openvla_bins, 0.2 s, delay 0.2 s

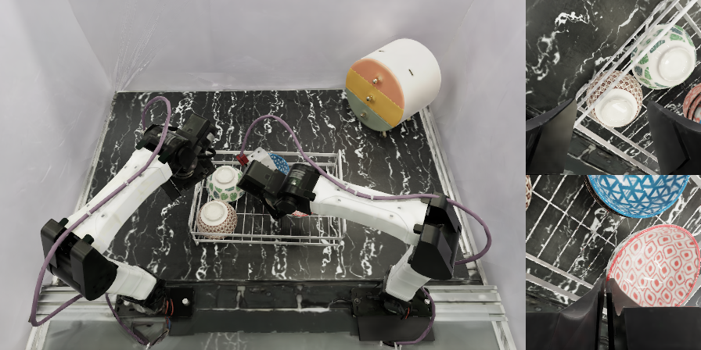R 41 71 880, -11 -3 99, 82 -57 8, 4. L -183 18 887, -24 11 97, 77 -58 25, 71. Camera 960, -2 -52 -85

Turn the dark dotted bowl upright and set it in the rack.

128 128 128 129 127 128 0 128 127 128 129 128 128 211
